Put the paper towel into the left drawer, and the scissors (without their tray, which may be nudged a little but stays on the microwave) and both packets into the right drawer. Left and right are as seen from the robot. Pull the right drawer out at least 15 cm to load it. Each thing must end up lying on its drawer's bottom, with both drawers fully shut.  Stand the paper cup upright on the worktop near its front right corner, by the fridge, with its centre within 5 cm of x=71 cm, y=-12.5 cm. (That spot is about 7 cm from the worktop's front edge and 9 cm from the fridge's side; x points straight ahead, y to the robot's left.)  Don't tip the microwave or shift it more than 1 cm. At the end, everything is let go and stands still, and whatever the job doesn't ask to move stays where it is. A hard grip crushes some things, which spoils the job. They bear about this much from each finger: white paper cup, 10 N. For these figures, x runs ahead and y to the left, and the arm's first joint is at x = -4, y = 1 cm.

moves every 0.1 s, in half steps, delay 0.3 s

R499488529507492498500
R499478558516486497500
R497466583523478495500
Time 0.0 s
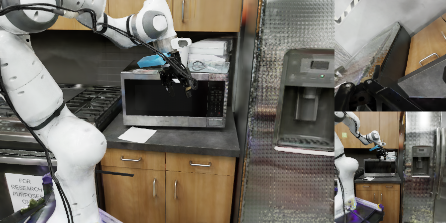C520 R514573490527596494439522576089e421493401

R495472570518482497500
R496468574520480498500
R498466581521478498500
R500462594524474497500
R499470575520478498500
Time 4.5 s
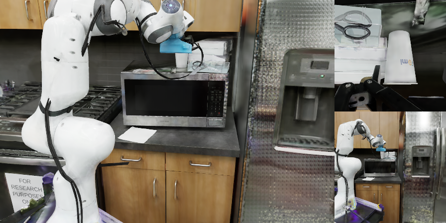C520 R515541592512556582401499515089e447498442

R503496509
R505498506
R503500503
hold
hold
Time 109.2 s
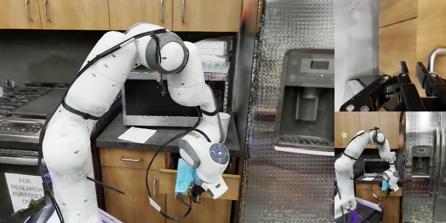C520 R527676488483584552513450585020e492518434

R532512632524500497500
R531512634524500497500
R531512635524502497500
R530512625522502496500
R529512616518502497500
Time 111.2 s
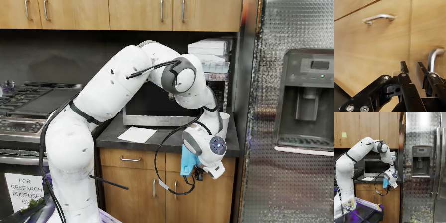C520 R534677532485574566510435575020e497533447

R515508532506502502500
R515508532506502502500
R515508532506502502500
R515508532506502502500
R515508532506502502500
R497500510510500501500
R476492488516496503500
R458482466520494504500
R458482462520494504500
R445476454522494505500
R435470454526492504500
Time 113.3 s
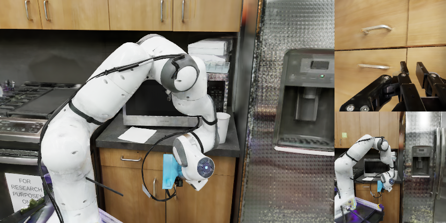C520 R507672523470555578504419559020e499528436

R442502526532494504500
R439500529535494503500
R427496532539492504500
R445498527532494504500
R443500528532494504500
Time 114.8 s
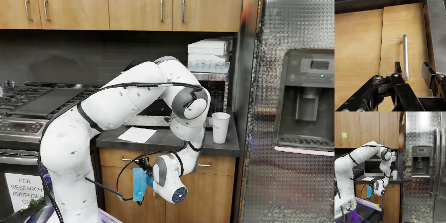C520 R463668533445514582501402518036e508547439

R489512562509506499500
R497514558507510498500
R500516552507510498500
R505516544505510497500
R506518540505510497500
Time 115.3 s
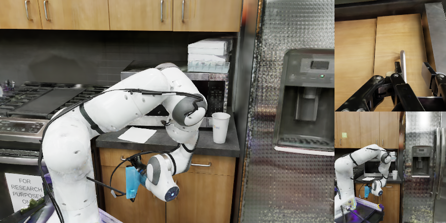C520 R453668540441508581502401512036e508553443

R507518538503510497500
R507518538503510497500
R505518537503508497500
R504518539505508497500
R506518535505508497500
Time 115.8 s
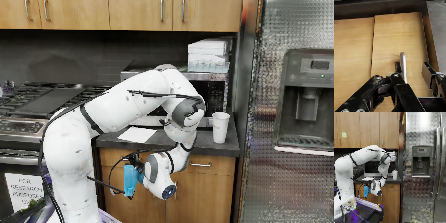C520 R451668545442507581503401511036e507555446

R509518530503510497500
R512518527503510497500
R516516524503510497500
R516514522503510497500
R516514522503510497500
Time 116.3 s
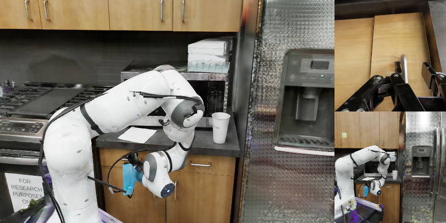C520 R449668547441507581502401511036e507556448

R513514519503508499500
R507510513
R504506508
R501502504
hold
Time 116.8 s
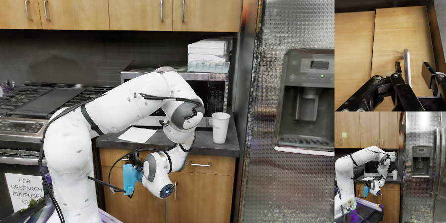C520 R451670549444507583501400510036e507557448

hold
R501496498
R501496496
R501498496
R501498496
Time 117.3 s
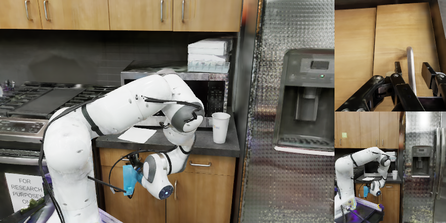C520 R451671550445507583502400509036e507559448

R501498496
R501496496
R501496496
R501496496
R501496496
R501496496
R499498496
R499498496
R497498495
R499500496
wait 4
R501500498500500500464
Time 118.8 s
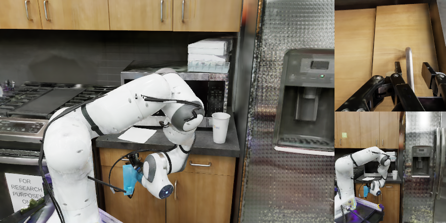C520 R451670550445507583501400509036e507559448

R500500500500500500464
R500498500500500500467
R500498500500500500477
R500498500500500500487
R499498502502500501490
R499498502502500501490
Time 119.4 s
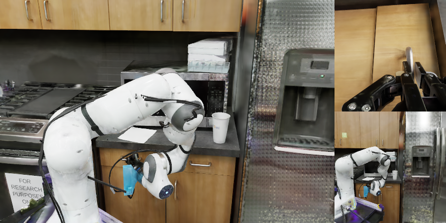C520 R451670550445507583501400509012e507559448

R499498502502500501490
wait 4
R496498478
R493498456
R487498427
R483498400
R481498381
R481498374
R479498372
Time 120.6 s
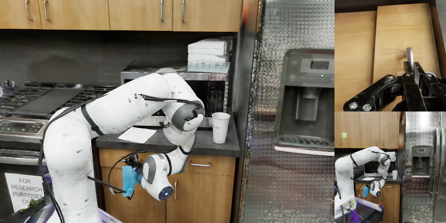C520 R451671547445507583502400509010e508558447

R481498374
R485498407
R486498410
R486498410
R484498398
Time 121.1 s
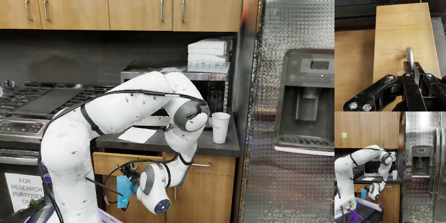C520 R448670528446506584503400509010e510555439

R486498416
R486498410
R486498405
R484498403
R486498416
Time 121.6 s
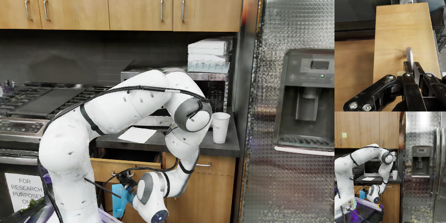C520 R446670514446506584503400509010e512554433

R489498423
R489498434
R491498441
R491498447
R492498451
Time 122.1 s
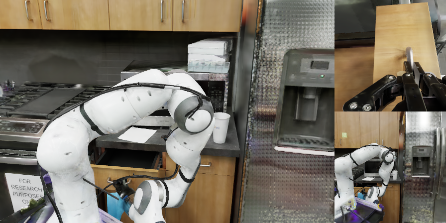C520 R444670502446506584503400509010e513553428

R494498458
R494498460
R495498463
R494498465
R494498465
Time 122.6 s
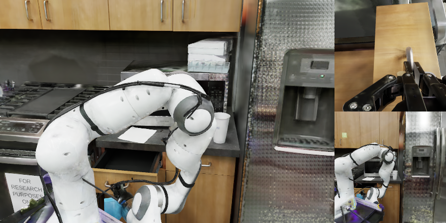C520 R443670495446506584503401510010e513552426

R495498469
R497498476
R498498480
R497498484
R498498485
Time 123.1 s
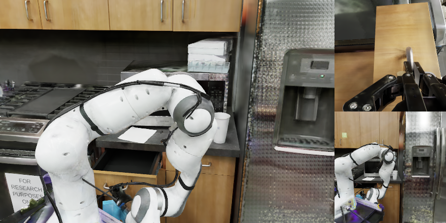C520 R442670491446506584503401510010e513552424

R498498485
R498498485
R499498489
R500498494
hold
hold
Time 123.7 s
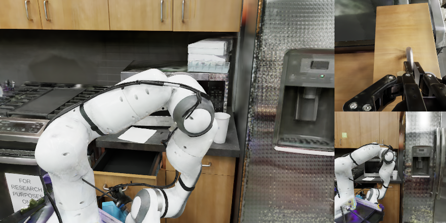C520 R442670489445506583503400509010e513552423

R501498504
R501498504
R501498504500500500522
R501498504500500500522
R501498504500500500522
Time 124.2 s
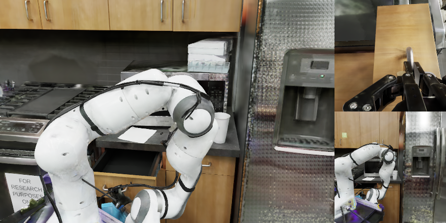C520 R442670488445506583501400509010e513552423

R498498506499500502512
R494502505
R494502506
R494504505
R496506505
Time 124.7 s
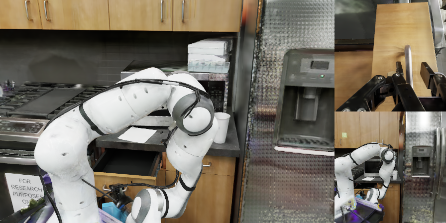C520 R443670488445507583500400508033e513551422

R497508503
R497508501
R497508501
R497508501
R514508477
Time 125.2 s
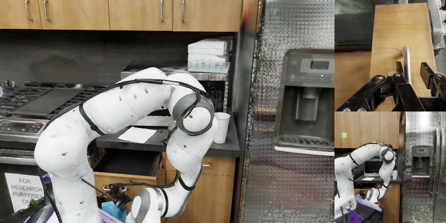C520 R442669488445506583501400508032e513551422

R532506451
R535504450
R544486453485500502500
R547464464473498506500
R545446476460494508500
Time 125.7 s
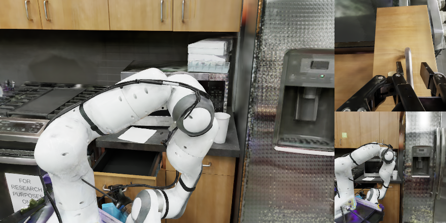C520 R442670487444506583502400509032e513551422

R539432483450488507500
R533426489444486505500
R526424498442486505500
R522424503442486505500
R522426503441488502500
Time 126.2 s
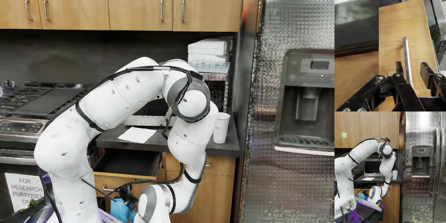C520 R450668481443518580509404527032e508539422

R522428503441490502500
R522428503441492502500
R518428508441492500500
R515430511442492499500
R511430524443492495500
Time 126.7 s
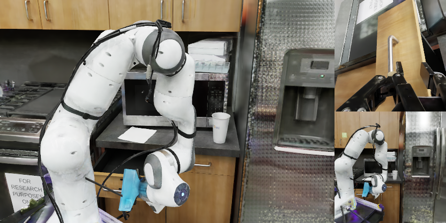C520 R455658483435539565511420559032e489515430

R506432535442492492500
R498436552448496486500
R496442568452498479500
R494452565463498478500
R490456570465498477500
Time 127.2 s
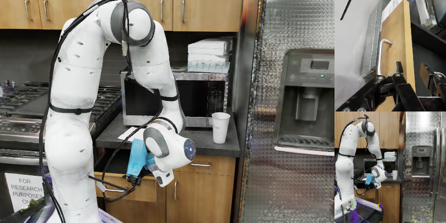C520 R458650487431555547510444582032e469501432

R491458575467500477500
R491460575469500478500
R491460581469500478500
R490460585469500478500
R491462583471502478500
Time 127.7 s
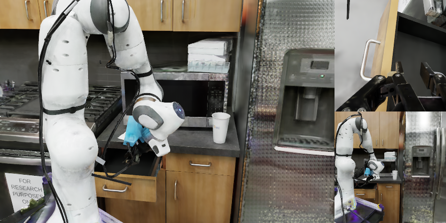C520 R456642501439575527504468595032e451495432

R490462587471504478500
R491464589471504478500
R492470586473504479500
R494476592476510476500
R495484597477516474500
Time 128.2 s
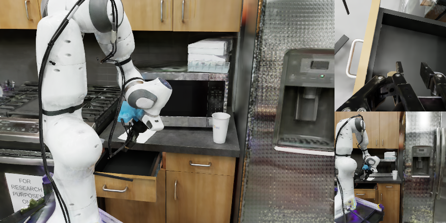C520 R454635516451586512501487599032e447495434

R497490583481514479500
R500494586484520476500
R505498583486524472500
R506502567490520478500
R507504563493520477500
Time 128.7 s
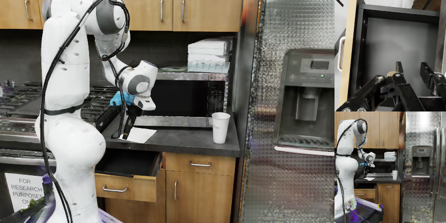C520 R453630530466594502506500600032e447496438

R512506554495520477500
R515506551495520477500
R513506540497516484500
R512506535496514486500
R514506529498512487500
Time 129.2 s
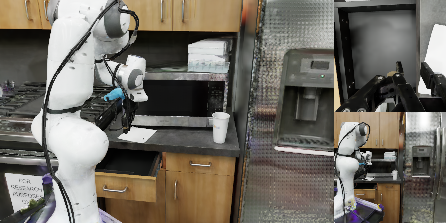C520 R454629543483599500522503598032e448499444

R514508528498510487500
R513508525498510487500
R512508523497510489500
R512506523497510489500
R512506523497508489500
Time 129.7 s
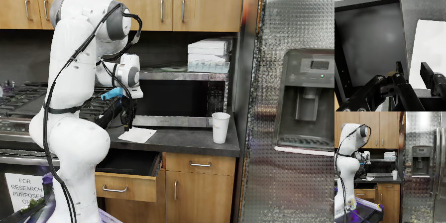C520 R454629549493600501531501595032e449500447

R512506516496504492500
R510508509497502495500
R510508503
R510506501
R510506501
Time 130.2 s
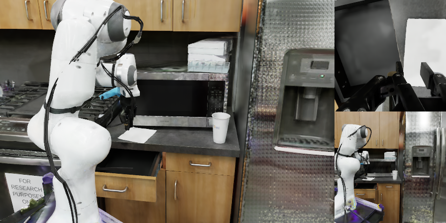C520 R455629552498600501536499593032e448501449

R510506501
R508506500
R504504499
hold
hold
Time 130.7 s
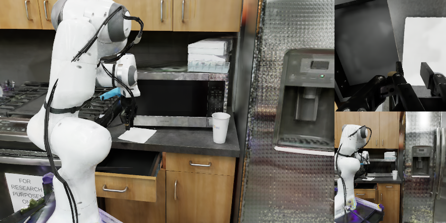C520 R456629553499600501537499593032e448502450

R499498496
R499498496
hold
hold
hold
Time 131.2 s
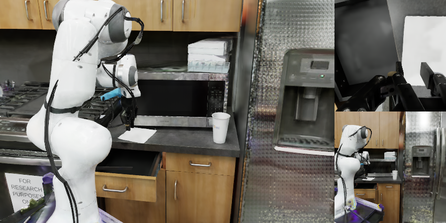C520 R456630553500600500536500593032e449502451

R500524500
R499544502
R499550504
R498558506
R499554510
R499548510
R499540510
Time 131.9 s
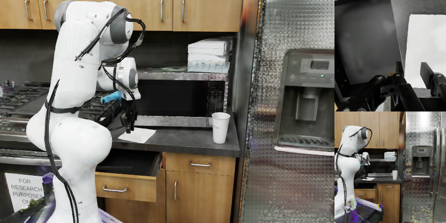C520 R456633552500600498536501593032e449503452

R499532510
R497526510
R497524510
R498524508
R498524508
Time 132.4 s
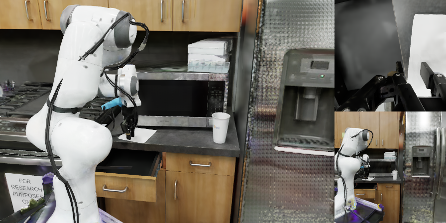C520 R456641551500600498536502593032e451506457

R498520508
R498514508
R498510508
R498506508
R500504508
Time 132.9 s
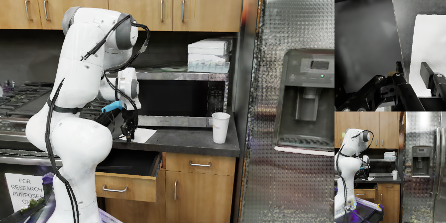C520 R456645551500600498536502593032e452508458

R499504504
R500504500
R499504497
R499502496
R499502496
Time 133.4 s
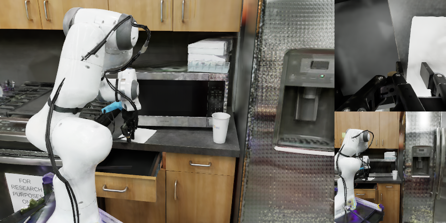C520 R456646553500600500536500593032e452508459

R500502494
R500502494
R500502494
R500502494498500499468
R500502494498500499468
R498502493498500499471
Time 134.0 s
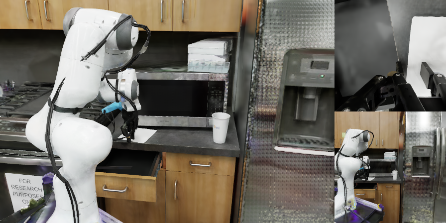C520 R456646553500600500536500593032e452508459

R499502491497500501481
R499504491497500501491
R499504491497500501492
R499504491497500501492
R500502492497500501492
